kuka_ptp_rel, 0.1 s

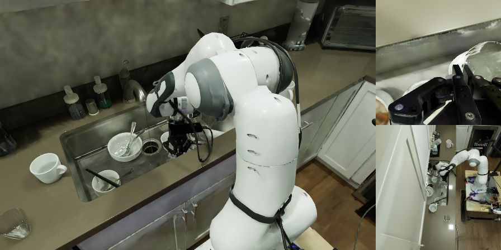R joints -10 18 1 -125 10 118 0, 441 -35 -73, -38 23 -89, 28 95 13, 7. Camera -89 264 705, 61 -40 -69, -55 -83 0

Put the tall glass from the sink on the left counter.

PTP_REL {A1 -0.19, A2 -2.59, A3 -0.21, A4 0.10, A5 0.73, A6 -2.06, A7 2.25}
GRIP(0.0)
